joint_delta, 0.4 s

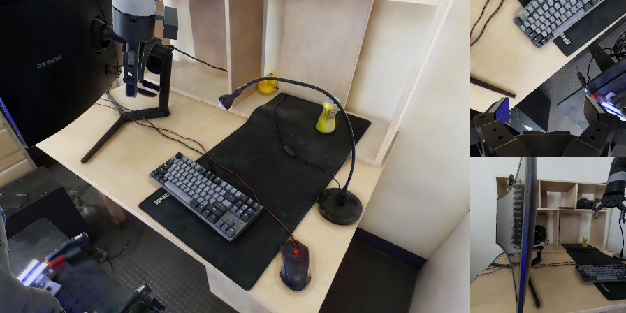R joints -200 -96 96 -78 -78 25, 434 44 364, -12 27 -96, -73 -68 -10, 85. Camera 92 -468 639, 61 44 -66, 56 -83 -3

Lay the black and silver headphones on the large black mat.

R556739253650662585500
